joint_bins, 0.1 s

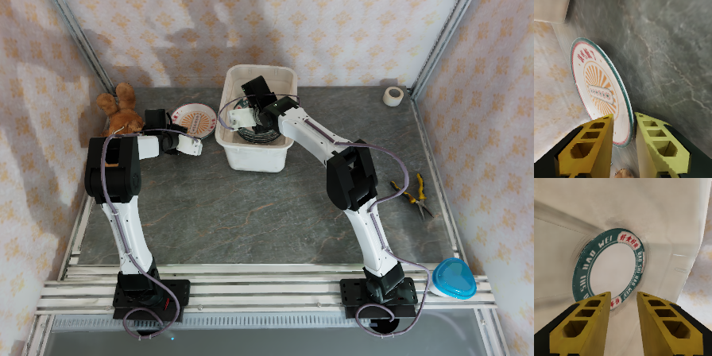R joints 36 132 119 -37 14 -74, 510 19 151, 64 18 -74, 72 17 67, 32. L joints 5 123 71 4 14 106, 523 279 25, 66 -23 -71, -68 22 -70, 24. Camera -170 -5 946, 50 0 -87, -1 -100 0

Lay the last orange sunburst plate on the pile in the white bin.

128 125 126 127 129 128 109 128 130 128 128 129 129 0
